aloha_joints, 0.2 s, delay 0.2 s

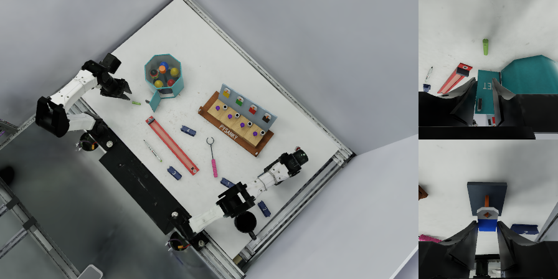R joints -12 134 117 -73 0 -3, 414 -396 58, 1 0 -100, -15 -99 0, 29. L joints 16 70 48 -66 8 -107, 208 308 103, 7 -12 -99, 84 55 -1, 27. Camera 116 -321 1487, 15 16 -98, 72 -70 0
[0.277, 1.226, 0.845, -1.160, 0.140, -1.875, 0.30, -0.212, 2.336, 2.039, -1.275, 0.007, -0.049, 0.33]

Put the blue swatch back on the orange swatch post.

[0.278, 1.226, 0.845, -1.160, 0.140, -1.875, 0.30, -0.213, 2.346, 1.992, -1.219, 0.000, -0.050, 0.00]
